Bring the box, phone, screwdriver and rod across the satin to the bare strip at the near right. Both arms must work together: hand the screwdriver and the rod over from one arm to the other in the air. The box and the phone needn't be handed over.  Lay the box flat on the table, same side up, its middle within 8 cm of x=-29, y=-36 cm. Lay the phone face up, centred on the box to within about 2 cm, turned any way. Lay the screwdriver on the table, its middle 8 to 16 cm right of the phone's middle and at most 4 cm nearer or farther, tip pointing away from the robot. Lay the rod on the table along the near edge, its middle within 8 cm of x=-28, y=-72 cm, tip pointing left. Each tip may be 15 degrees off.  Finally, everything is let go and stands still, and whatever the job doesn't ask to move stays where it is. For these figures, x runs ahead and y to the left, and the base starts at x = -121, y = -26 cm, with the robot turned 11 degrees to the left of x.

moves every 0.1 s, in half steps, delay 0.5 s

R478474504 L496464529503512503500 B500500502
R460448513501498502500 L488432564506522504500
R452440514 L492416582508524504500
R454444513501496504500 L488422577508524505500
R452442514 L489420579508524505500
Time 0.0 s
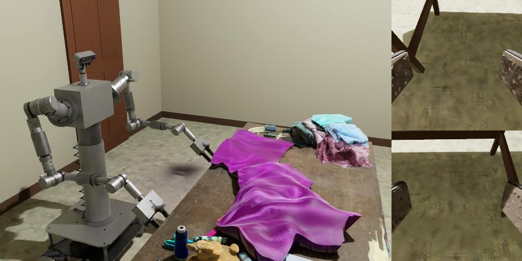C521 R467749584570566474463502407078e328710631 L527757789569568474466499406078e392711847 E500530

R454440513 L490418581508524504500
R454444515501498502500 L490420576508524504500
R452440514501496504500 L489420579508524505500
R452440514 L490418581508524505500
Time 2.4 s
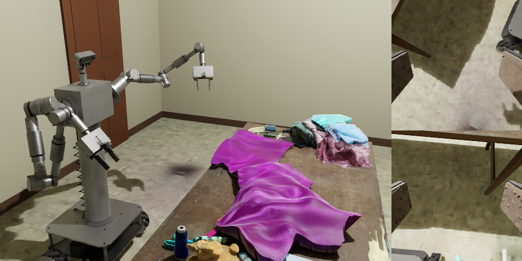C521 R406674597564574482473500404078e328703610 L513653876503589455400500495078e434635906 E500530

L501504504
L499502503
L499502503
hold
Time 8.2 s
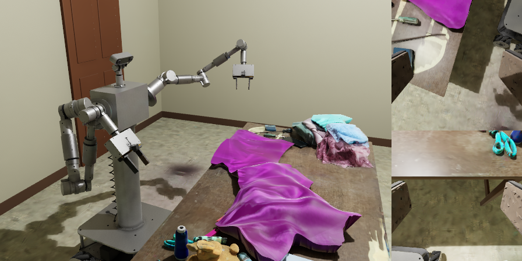C521 R443670578562574474462500407078e373701595 L582648846496590456400500510078e510629881 E500530

B518504495
B518504495
B519505494
B519505494
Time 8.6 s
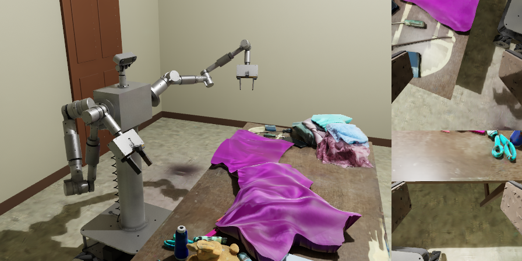C521 R447670576562574474461500408078e377701593 L588648843496590456401500511078e516629878 E500530

B519505495
B518505495
B518504495
B518504495
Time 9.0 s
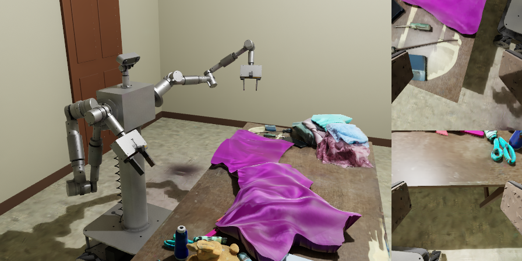C521 R450670574562574473461500408078e380701592 L594648839495590457401500512078e522629875 E500530

B518504495
B518505494
B518505494
B518505495
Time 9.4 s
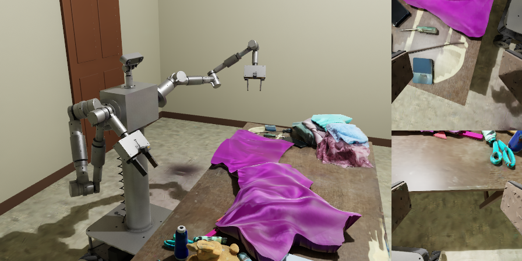C521 R453670572561574472460500409078e384701591 L601648835495590457401500513078e529629872 E500530

B518505495
B519504495
B519504495
B519504494
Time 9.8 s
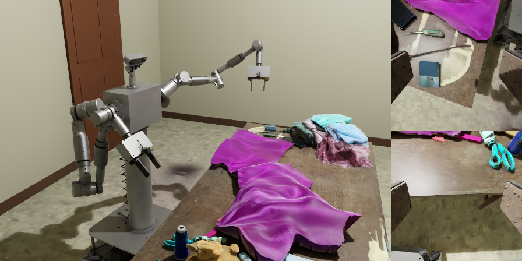C521 R457670570561574472459500409078e387701589 L606648832494590457401500514078e535629870 E500530

B518504494
B518505495
B518505495
B518505495
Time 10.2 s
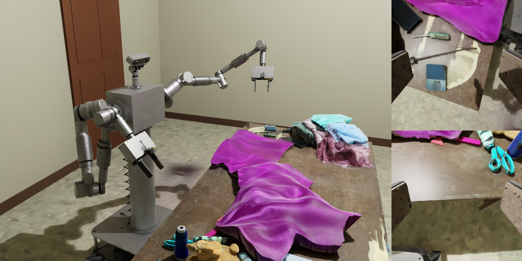C521 R460670568561574471458500409078e390701588 L612648828494590457401500515078e542629867 E500530

B514504496
B509502498
hold
hold
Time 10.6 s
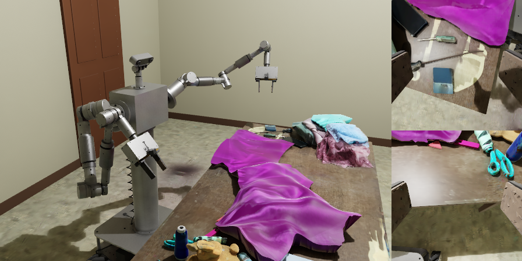C521 R463670565561574471457500410078e394701587 L618648824493590457401500516078e548629864 E500530

hold
hold
L513532502e501514497
L539614514502498499500e497550495
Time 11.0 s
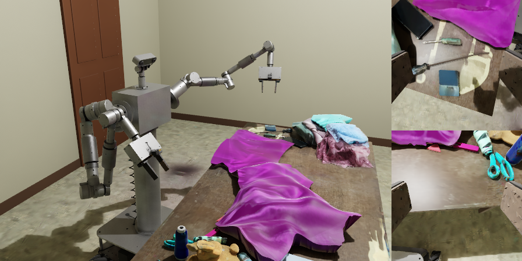C521 R465670564560574470456500410078e396701586 L623648822493590457401500517078e553629861 E500530

L551706535507496500500e485586495
L538764556514496501500e472606496
L511752566516498500500e464600498
L493672551510500501500e469568500
L491572524e487526501
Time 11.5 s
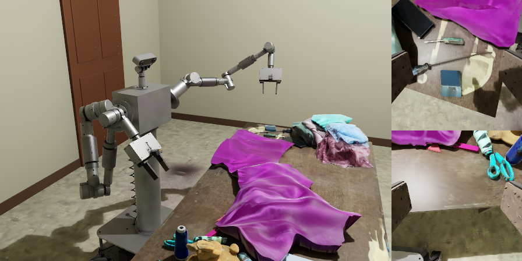C521 R466670564560574470456500410078e397701586 L626654822494590457401501516078e552632861 E500530

L498514504
hold
hold
hold
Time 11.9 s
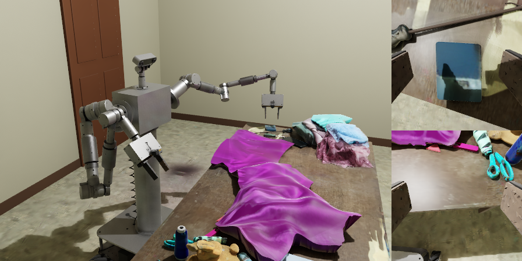C521 R465670564560574470456500410078e396701586 L632703833495593465401500515078e548650860 E500530

L501508497499500487500
L501516497497500472500
L496526500497500476500
L494534506499498487500
L498520501
L500514500
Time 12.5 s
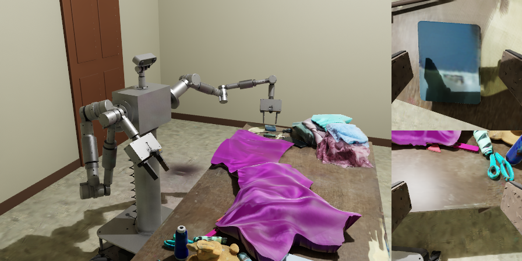C521 R466670564560574470456500410078e397701586 L632707834497594465401502515078e545654861 E500530

L502516499
L502510499
L506504499
L511500498
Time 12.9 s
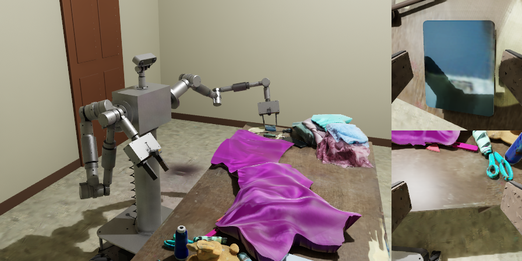C521 R465670564560574470456500410078e396701586 L633712834510593464402516514078e536660865 E500530

L508500498
L503504498501500509500
L503506498502500515500
L505502497502500511500
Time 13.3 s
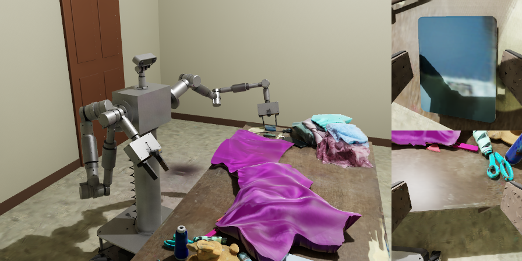C521 R465670564560574470456500410078e396701586 L633714834511593464402517514078e536661865 E500530

L505502497503500512500
L503508498502500520500
L505504497502502515500
L504498495
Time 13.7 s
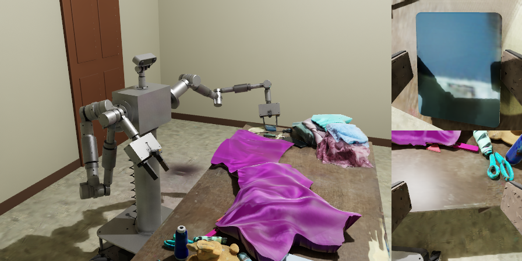C521 R466670564560574470456500410078e397701586 L634716834507593464402512514078e539660863 E500530

hold
hold
hold
hold
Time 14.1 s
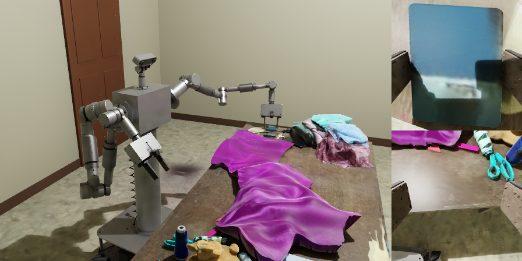C521 R466670564560574470456500410078e397701586 L634718834496594466401501514078e546657858 E500530

L500500500500500500484
L500500500500500500484
L500500500500500500489
L500500500500500500489
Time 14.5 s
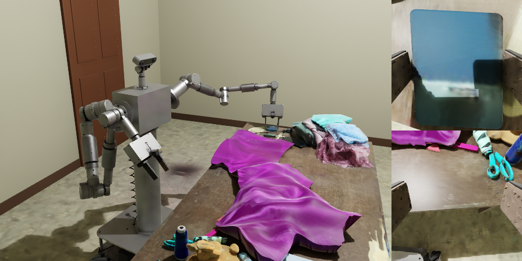C521 R465670564560574470456500410078e396701586 L635717833495594466401500515078e549656857 E500530

L500500500500500500489
hold
hold
L500452500
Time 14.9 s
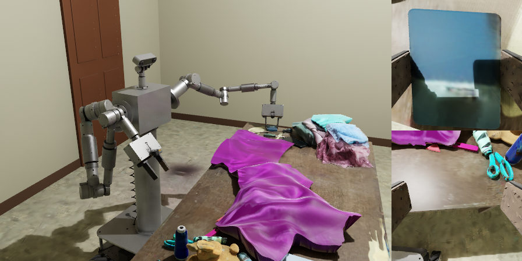C521 R465670564560574470456500410078e396701586 L635717833495594466401500515073e549655857 E500530

L499404498
L486400469
L467418438500504500490
L457430425500506500490
L455436422500506500490
L454438420
L453438418499506498490
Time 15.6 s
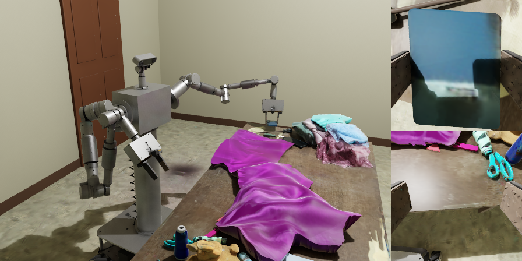C521 R465670564560574470456500410078e396701586 L634705832495594467401499515073e549652858 E500530

L455438417499506498490
L455438417500506500490
L455436417500506500490
L455436417500506500490
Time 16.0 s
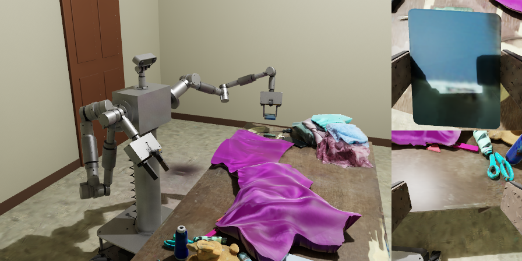C521 R465670564560574470456500410078e397701586 L626689816494594467402500518073e549651859 E500530

L455436417499506498490
L456434415499506498490
L456434415500506500490
L458436418499506498490
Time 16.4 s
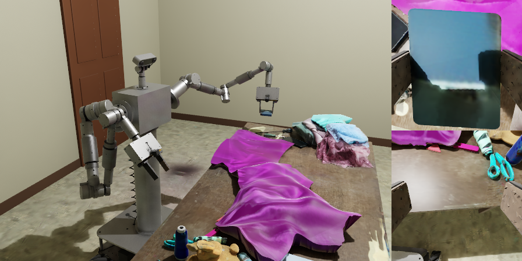C521 R466670564560574470456500410078e397701586 L615677799492594467402499521073e551651857 E500530

L455434417499508498490
L454434416499506498490
L456434415499506498490
L456434415499506498490
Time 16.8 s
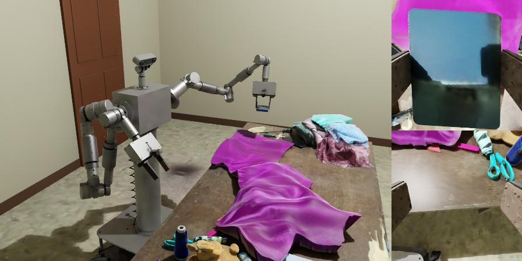C521 R466670564560574470456500410078e397701586 L605664782491594467403499524073e557648851 E500530

L456432415499506498490
L454432416499508498490
L454434416500508500490
L454434416500506500490
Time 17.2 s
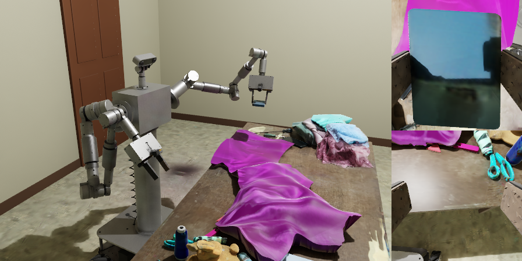C521 R466670564560574470456500410078e397701586 L596651764490594468404499528073e566642840 E500530

L453432414499506498490
L453432414499506498490
L473462451
L491486485
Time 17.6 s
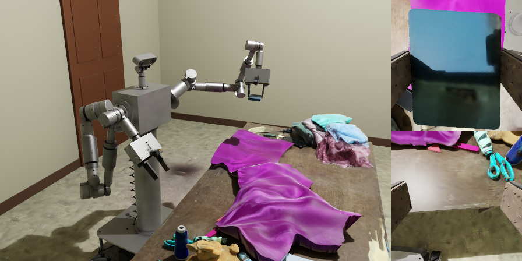C521 R466670564560574470456500410078e397701586 L587637747489594468405500531073e574633825 E500530

hold
hold
hold
hold
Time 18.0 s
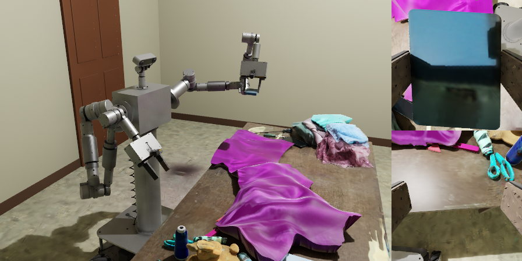C521 R466670564560574470456500410078e397701586 L577624730488594468406500535073e578625808 E500530

L498504489498500501490e501504495
L495516454497502507490e502510473
L492532409497504514490e501514443
L479550365497506518490e499520414
L469568335498506520490e494526392
L450588304498508520490e483530370
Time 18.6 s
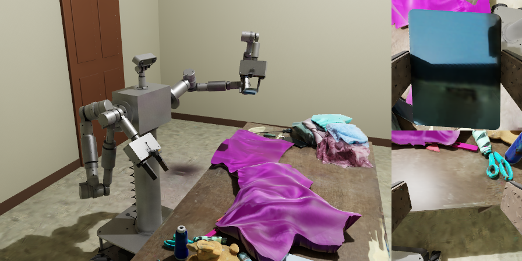C521 R465670563560574470456500410078e396701586 L577624728488594468407500536073e579624804 E500530

L431608287499508517490e470532360
L409628282503508512490e453532351
L389644287504506507490e437532347
L379650305505506501490e421530356
